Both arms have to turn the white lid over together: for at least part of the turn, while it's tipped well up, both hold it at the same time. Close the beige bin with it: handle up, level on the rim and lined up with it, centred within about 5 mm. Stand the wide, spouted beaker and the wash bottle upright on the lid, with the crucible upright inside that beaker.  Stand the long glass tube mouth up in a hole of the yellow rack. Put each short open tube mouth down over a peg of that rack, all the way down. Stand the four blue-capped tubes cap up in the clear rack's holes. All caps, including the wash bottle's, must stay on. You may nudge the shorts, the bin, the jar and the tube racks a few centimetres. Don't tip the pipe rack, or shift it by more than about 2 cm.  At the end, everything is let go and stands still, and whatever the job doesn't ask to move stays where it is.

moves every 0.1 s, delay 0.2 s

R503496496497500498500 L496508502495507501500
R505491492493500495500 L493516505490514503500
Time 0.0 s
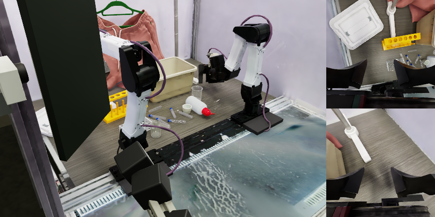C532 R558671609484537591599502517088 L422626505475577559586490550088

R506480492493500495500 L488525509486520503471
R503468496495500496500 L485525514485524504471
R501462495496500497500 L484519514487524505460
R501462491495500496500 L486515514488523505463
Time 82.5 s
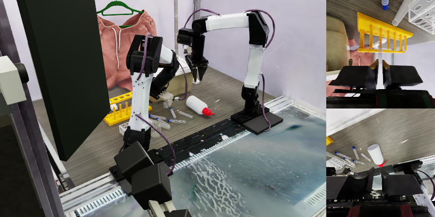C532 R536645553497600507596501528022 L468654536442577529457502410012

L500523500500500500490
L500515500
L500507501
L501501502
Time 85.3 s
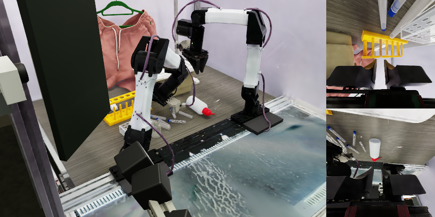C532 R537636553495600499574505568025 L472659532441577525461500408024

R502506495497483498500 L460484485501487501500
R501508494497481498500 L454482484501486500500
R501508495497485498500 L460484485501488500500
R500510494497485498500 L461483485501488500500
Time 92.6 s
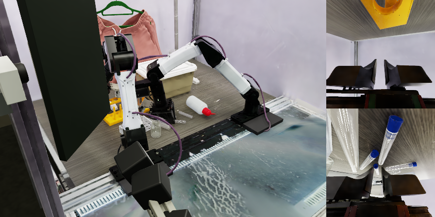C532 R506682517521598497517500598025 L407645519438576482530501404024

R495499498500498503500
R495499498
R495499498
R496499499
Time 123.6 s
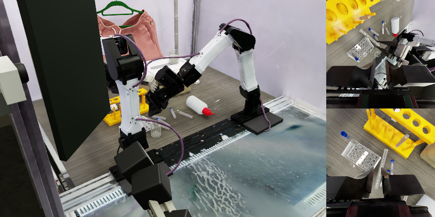C532 R481666512428566522528499596024 L462636506561569539570430514032

R527513509495502489500 L508497499499503500500
R524510509496502490500 L508497499499503500500
R521507510496503492500 L508496499499503500500
R518505510496503493500 L508496499499503500500
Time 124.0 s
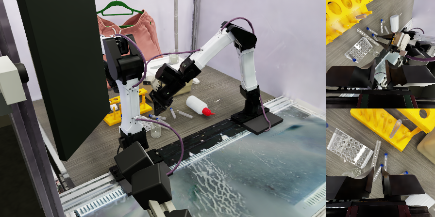C532 R488669517438576520530499595024 L464636506562569537571430512032

R516504509496503494500 L507496500
R516504507497503495500 L507496500
R515503507497503495500 L507496499499503500500
R515502507497503495500 L507496500
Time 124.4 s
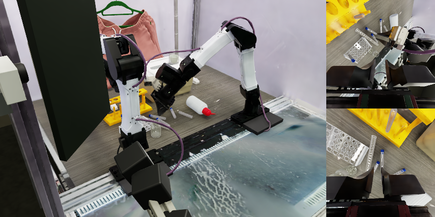C532 R491670520442580519531500595024 L466636507563569536571430511032

R513502506497503496500 L505496499
R510501505498503497500 L504497499
R508499502498502499500 L504497498
R507498501 L504497499
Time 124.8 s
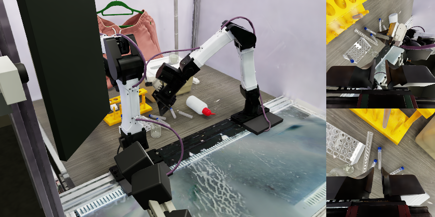C532 R493671521446582518532500595024 L467636507563569536571430510032

R506498501 L503498499
R506499501 L502499499
R506500502
R506502502
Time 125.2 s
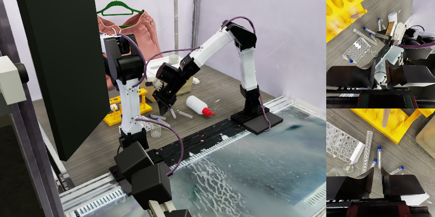C532 R493671521446582518532501595024 L467635507563569535571430509032

R504502501
R502502500
hold
hold
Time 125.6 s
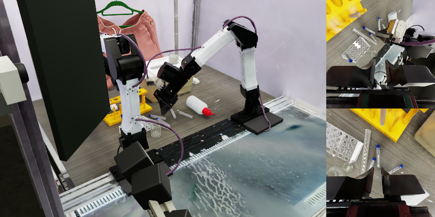C532 R494671522447583518533501594024 L468635507564569534571430510032

hold
R497505500
R494510501501500501500
R494515501
R494518502
R494521502501499500500
R495520502
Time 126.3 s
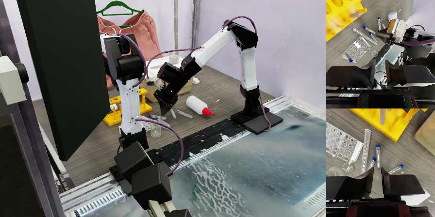C532 R494672522446582518534501594024 L467635507563569534571430510032

R495519502
R495515501
R495515500501499499500
R496516501
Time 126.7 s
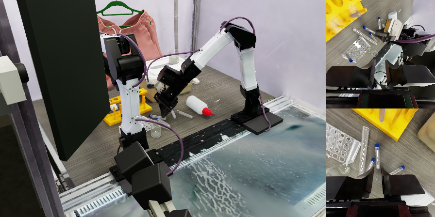C532 R495675522446583518534501594024 L467635507563569534571430510032

R497516501
R496513501
R496511501
R496510501
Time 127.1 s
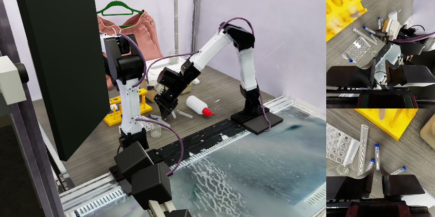C532 R495677522447583518534501594024 L467635507563569534571430510032

R496510501
R497510501
R498509501
R498505500
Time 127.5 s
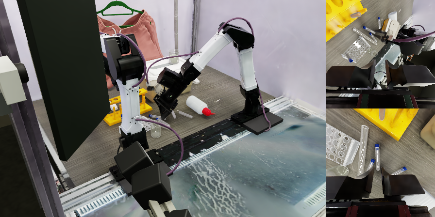C532 R494678522447583518534501594024 L467635507563569534571430510032

R498501500
hold
hold
hold
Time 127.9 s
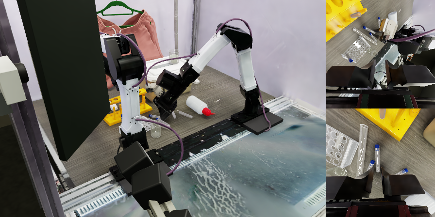C532 R494680522447583518534501594024 L467635507563569534571430510032

hold
hold
R501500500501500499493
R501500500501500499493
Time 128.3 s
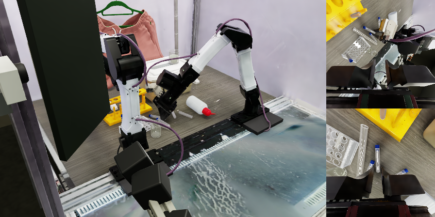C532 R494680522447583518533500594024 L467635507563569534571430510032

R501500500500500499487
R501500500500500499489
R501500500500501499490
R501500499500500499494
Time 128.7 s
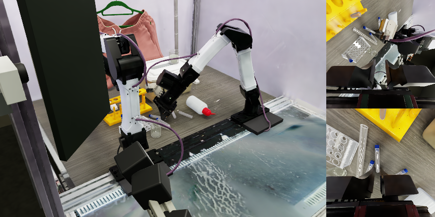C532 R494680522447583519533500594012 L467635507563569534571430510032

R501500499500500499495
R500500500500501499495
hold
hold
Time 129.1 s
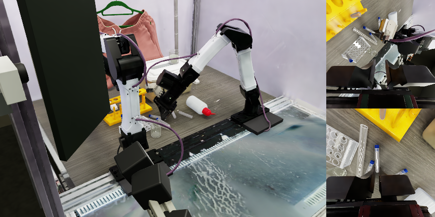C532 R494680522447583519533500594012 L467635507563569534571430510032

hold
hold
R505493501500501498490
R509487501500501497490
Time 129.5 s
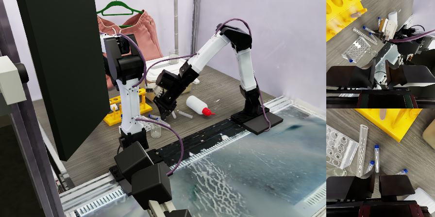C532 R493680522447583519533500594012 L467635507563569534571430510032

R507478500
R504469500500500501490
R499466500500500504490
R493464500500501509490
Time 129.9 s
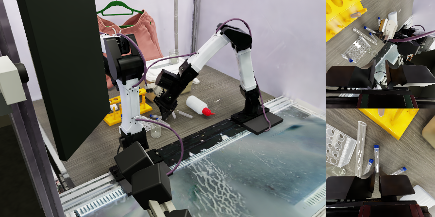C532 R495679523452585519533497594011 L467635507563569534571430510032

R481458495502501518490
R472453491504501525490
R468449484506501531490
R469447478507500535490
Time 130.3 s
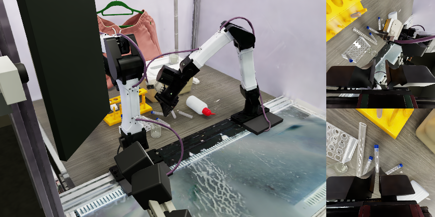C532 R496674523450584520533497594011 L467635507563569534571430510032

R472449477507500535490
R473448479507501536490
R474447480507501535490
R476446481506500535490
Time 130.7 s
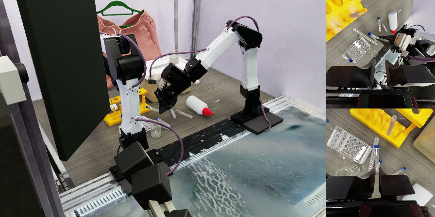C532 R491666516432570523531498595011 L467635507563569534571430510032

R478446480506499534490
R480446480506499533490
R483451484505500529490
R486457488504500525490
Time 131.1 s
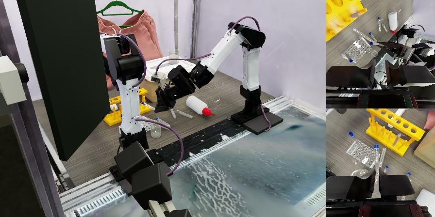C532 R486659509418551525528499596011 L467635507563569534571430510032

R489465492503501520490
R492473494502501517490
R494478492502500514490
R497483492502499512490
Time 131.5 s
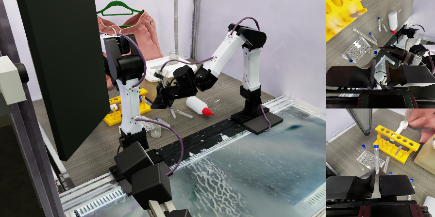C532 R482651505410534526527500596011 L467635507563569534571430510032

R498486495502499509490
R499487497501500508490
R499488498500500507490
R500490498500500506490
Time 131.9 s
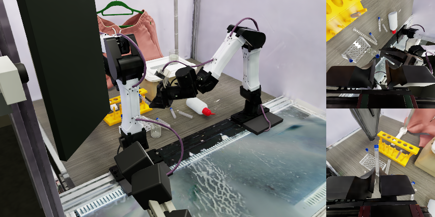C532 R481649503408528526527500596011 L467635507563569534571430510032

R501491498500500505490
R501492498500500505490
R499491498499500504490
R499492499499500503490
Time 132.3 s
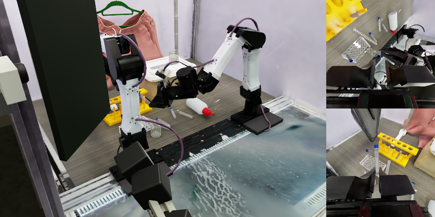C532 R481649503407526526527500596011 L467635507563569534571430510032

R499494500
R499495500
R500496500
R500497500
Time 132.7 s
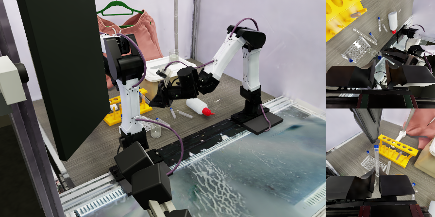C532 R481647503406524526527501596011 L467635507563569534571430510032

R500497500
R500497500
R500497500
R500497500
R500497500
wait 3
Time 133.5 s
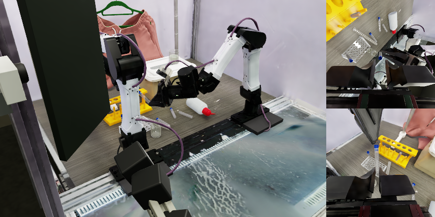C532 R481646503406523526527501596011 L467635507563569534571430510032

hold
hold
hold
hold
hold
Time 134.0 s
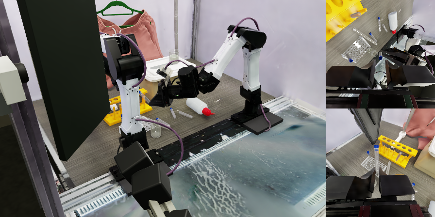C532 R481647503406524526527501596012 L467635507563569534571430510032

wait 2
L503504502
L506508505501499501500
L510512504
L511514501
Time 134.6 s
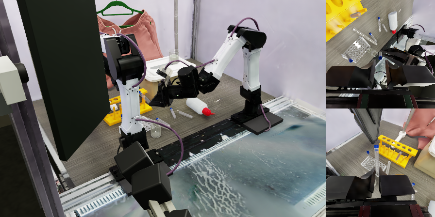C532 R482647503406524526527501596012 L468635507563569534572431509032

L510511498
L508506498
L508503497501498500500
L509504495
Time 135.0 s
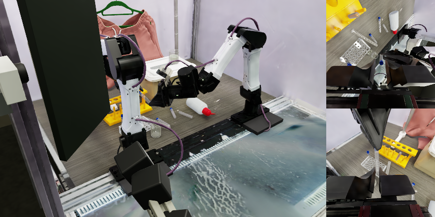C532 R481647503406524526527501596012 L471639508564569533571430509032

L509505494499499499500
L508504495
L506501496
L504500496
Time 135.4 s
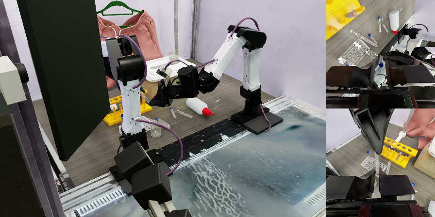C532 R481647503406524526527501596012 L473641508564569533571430509032

L503500496
L503500495
L503500495
L503499496
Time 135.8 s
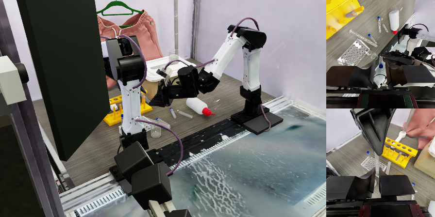C532 R481647503406524526527501596012 L473641508564569533571430509032

L502498498
hold
L500500500500500500493
L500501500500500500493
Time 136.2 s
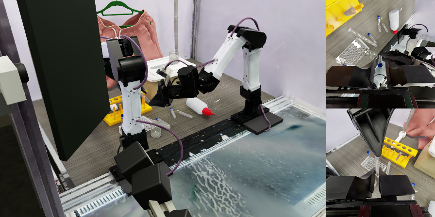C532 R481647503406524526527501596012 L474641507564569534571430510032

L500501500500500500486
L500501500500500500486
L500500500500500500486
L500500500500500500490
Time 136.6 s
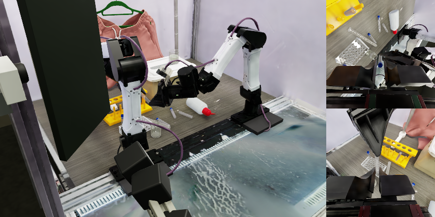C532 R481647503406524526527501596012 L474641507564569534571430510020

L500500500500500500494
L500500500500500500495
L500500500500500500495
hold
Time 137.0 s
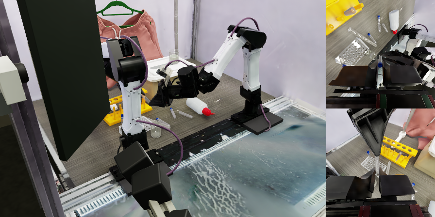C532 R481647503406524526527501596012 L474641507564569534571430510012

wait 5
R500500500500500500520
R500500500500500500520
R500500500500500500519
hold
hold
hold
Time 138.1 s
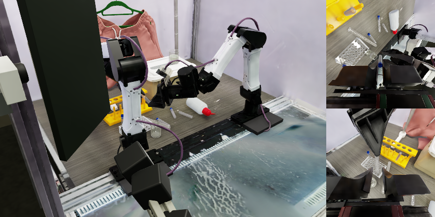C532 R481647503406524526527501596030 L474641507564569534571430510012

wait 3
R508498499500501500500
R516495499501502499500
R524493498500503497500
R531493498500504496500
R532509506496510490500 L492506502502499508490
R531528514492515484500 L485512504504498516490
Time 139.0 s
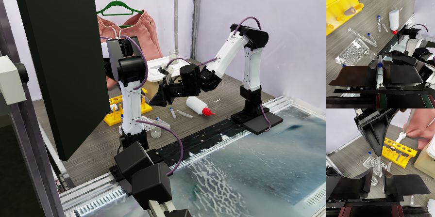C532 R483643501406523525526502597030 L474641507564569534571430510012

R528539520489519480500 L481516503506497524490
R525536521487521480500 L479516501507496528490
R523529524486523481495 L478516501508495531490
R523529526486524481495 L476517502508494532490
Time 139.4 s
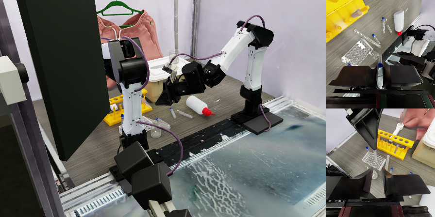C532 R490645501411534531535508593030 L472644506555575537578439508012

R524533531487525480500 L474518503508493532490
R526538531488524478500 L472517504508493532490
R528542529488522477500 L472517504508492532490
R528542526487521477500 L473515504509493533490
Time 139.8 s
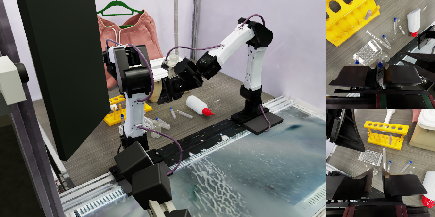C532 R492647506423550539554518582026 L469648504533584543592461506012

R529540525486520478500 L478515502508494530490
R529538525486520478500 L481514501508495528490
R530537524486520478500 L482508504507495520490
R530537523486520478500 L483503507505495513490
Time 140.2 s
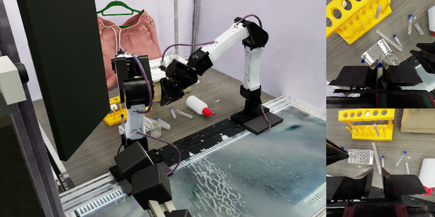C532 R496655514443569544573519565026 L466655501507587549599489505012

R530536522486519478500 L484497510504494508490
R530536522487519479500 L487497510504495506490
R526528516491514483500 L489497509503496505490
R525525514492513484500 L491498508503496504490
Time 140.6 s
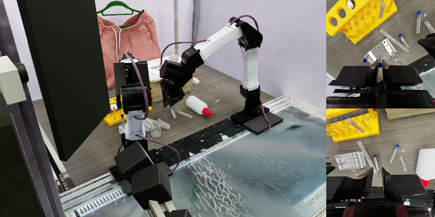C532 R500661520459581542585517550026 L465656500500586551600497505012

R523523512492511484500 L493498506502497503490
R521522513492511485500 L495499504
R520520512495509486500 L497500502
R521519510496508487500
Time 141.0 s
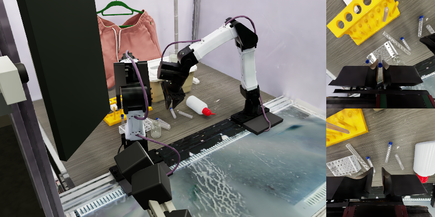C532 R502666524473589537592513537026 L463656502496585553600500508012

R519517508497507488500
R517516510497507488500
R517517512497508488500
R518517512497508488500
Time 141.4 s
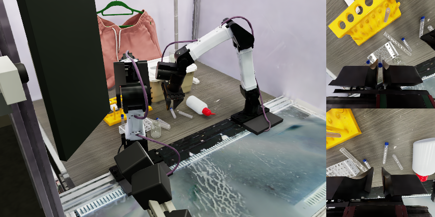C532 R503668526479592534595510531026 L463656502495585553600501508012

R519516510497507488500
R518514507498505489500
R517512505499503490500
R517511503500502491500
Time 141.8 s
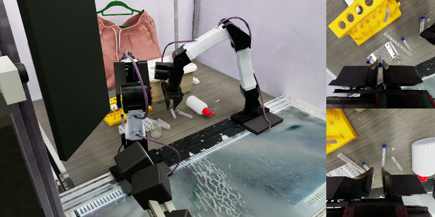C532 R504669528484593532596508525026 L463656502495585553600501508012

R516510503501502491500
R516510504501502491500
R516510504501502491500
R515509504501501492500
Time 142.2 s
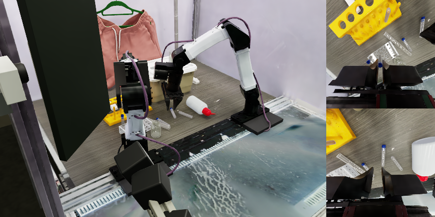C532 R504670528485594531597507524026 L463656502495585553600501508012

R511506503501501494500
R507502502501501497500
R504501502
hold
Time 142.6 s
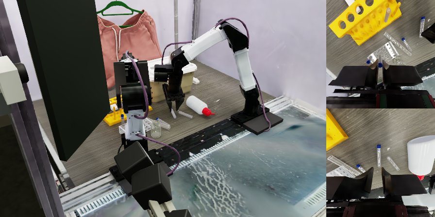C532 R507672529492595531597501523026 L463656502495585553600501508012

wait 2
R498506501501500502500 L500502500
R495511501 L499503499
R497516502 L499505499
R498520502 L499506499
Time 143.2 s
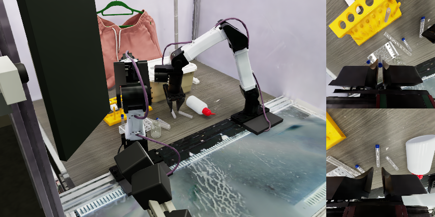C532 R508672529493595531597500523026 L463656502495585553600501508012

R500518502 L500508499
R498513502501500501500 L501509499
R496508501 L501511499
R495507501 L501513498
